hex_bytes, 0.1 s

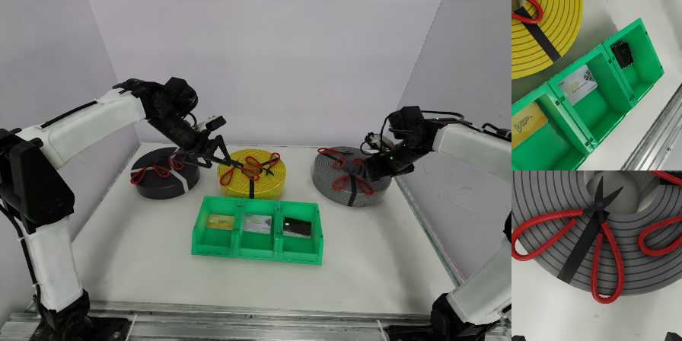R 370 489 557, -5 89 45, 96 -8 26, 78. L -101 410 509, 64 77 1, 65 -53 -55, 93. Camera 662, 1 65 76, 100 -1 0

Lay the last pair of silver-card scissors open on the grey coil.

8088027FD7FF8047F8000800800800800800800005
